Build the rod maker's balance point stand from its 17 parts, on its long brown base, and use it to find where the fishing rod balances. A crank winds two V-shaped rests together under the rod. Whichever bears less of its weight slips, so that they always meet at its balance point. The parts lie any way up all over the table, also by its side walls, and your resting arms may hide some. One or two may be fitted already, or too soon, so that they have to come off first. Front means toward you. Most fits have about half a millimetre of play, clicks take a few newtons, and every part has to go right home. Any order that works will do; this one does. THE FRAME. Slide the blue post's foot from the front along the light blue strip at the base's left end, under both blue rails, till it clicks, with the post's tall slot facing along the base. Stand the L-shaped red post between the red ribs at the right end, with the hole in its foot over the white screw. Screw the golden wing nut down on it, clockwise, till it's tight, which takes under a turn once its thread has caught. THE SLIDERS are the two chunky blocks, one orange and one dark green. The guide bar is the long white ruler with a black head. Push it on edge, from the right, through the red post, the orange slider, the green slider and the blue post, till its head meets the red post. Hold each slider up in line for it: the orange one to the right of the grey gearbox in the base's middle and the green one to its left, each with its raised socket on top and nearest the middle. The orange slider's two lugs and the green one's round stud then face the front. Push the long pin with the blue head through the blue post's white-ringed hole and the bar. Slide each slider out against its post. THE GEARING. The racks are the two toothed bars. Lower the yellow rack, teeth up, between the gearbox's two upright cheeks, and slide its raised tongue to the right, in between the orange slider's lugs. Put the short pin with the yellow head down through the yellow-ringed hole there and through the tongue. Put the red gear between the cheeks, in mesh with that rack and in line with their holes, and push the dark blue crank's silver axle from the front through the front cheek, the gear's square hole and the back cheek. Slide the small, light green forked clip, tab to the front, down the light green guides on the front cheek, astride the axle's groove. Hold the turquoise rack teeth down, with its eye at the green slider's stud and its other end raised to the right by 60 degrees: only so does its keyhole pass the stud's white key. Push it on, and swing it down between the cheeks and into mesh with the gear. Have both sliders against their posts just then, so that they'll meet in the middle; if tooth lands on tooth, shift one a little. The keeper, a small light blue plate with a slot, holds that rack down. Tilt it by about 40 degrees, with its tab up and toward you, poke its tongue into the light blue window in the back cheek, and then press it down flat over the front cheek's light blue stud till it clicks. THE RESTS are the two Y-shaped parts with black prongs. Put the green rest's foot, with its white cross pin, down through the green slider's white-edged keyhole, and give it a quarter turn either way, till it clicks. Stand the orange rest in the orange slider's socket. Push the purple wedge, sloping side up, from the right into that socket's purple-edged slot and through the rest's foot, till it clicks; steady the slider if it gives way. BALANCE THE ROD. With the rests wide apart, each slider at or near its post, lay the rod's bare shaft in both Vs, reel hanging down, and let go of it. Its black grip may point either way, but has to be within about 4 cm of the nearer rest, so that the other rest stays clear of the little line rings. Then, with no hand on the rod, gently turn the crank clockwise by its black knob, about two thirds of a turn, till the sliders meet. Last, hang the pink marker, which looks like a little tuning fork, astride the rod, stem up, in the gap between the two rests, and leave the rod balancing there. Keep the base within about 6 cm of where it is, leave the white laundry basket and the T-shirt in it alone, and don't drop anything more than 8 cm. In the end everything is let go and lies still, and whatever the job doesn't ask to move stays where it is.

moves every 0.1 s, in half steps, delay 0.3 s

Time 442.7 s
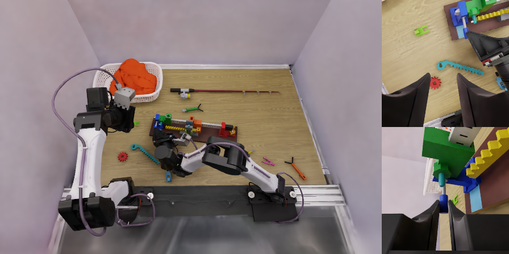C561 R462717368486507599530595497012 L440685356525576560592500461041

R517498517499502498500
R518498519499508498500
R518498522500510497500
R516500523500512497500
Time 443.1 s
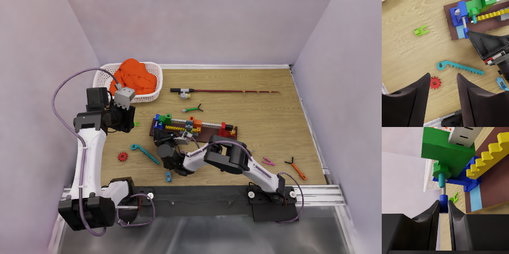C561 R462717368482508598529596497012 L440685356525576560592500461041

R517500524502514499500
R517500524502514499500
R517500524502514499500
R519500523502512499500
R519500523502512499500
R519500523500512497500
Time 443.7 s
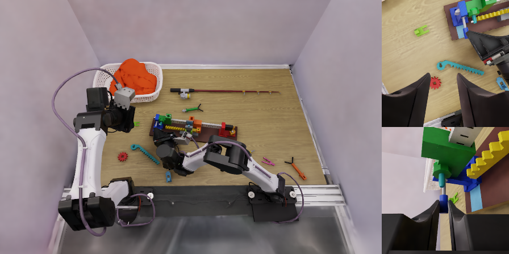C561 R462717368483508598530595497012 L440685356525576560592500461041

R519498523502512499500
R519500523502512499500
R519498523502512499500
R519500523502512499500
R519500523502510499500
R519500523502510499500
R519498523502510499500
R519500523502510499500
R521496527500512500490
R524494530501512502490
R524494530501512502490
R524494530501512502490
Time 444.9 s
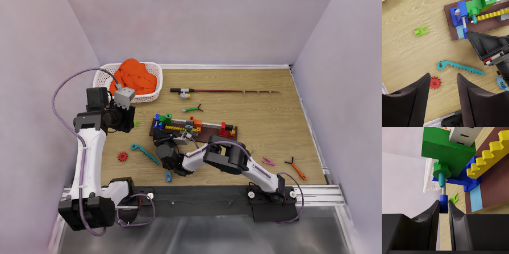C561 R462717369483508598530595497012 L440685356525576560592500461041

R524494530501512502490
R524494530501512502490
R524494530501512502490
R524494530501512502490
R524494530501512502490
R524494530501512502490
R524494530501512502490
R524494530501512502490
R524494530501512502490
R524494530501512502490
R524494530501512502490
R523496525501510502490
R520496520500508500490
R520498518500504500490
R518498514
R519500513499500498490
R518500512
R519500516
R520500520
R521500522
R520500525
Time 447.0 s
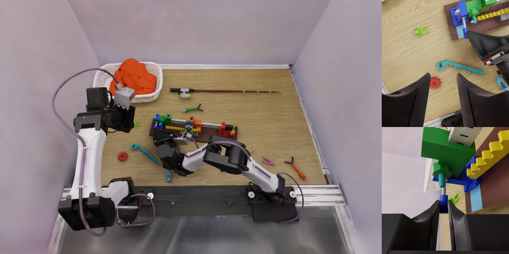C561 R462717369483508598529596497012 L440685356525576560592500461041

R521500527
R521500529
R522500531
R522500534
R521500537
R522500538
R522500538
R522500538
R522498538
R522498538
R522500538
R522500538
R522500538
R522500538
R522498538
R522498538
R522498538
R522498538
R522500538
R500500500500500500490
hold
hold
R502500503
hold
R501500502
R500500500
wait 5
R504502502
R507502503499498498490
R510502503
R513504505496496498490
R512504504
R512504504
R512504504
R512504504
R512504504
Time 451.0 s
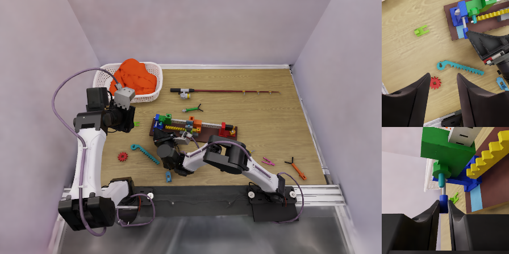C561 R462717369482508598529596498012 L440685356525576560592500461041

R512504504
R510504503
R510506503499504496490
R510506503501504494490
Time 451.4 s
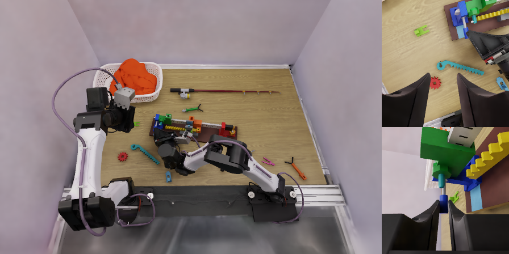C561 R462717369479509597528596497012 L440685356525576560592500461041

R510506503502504496490
R510506503500504497490
R508504501500504497490
R507504503500504497490
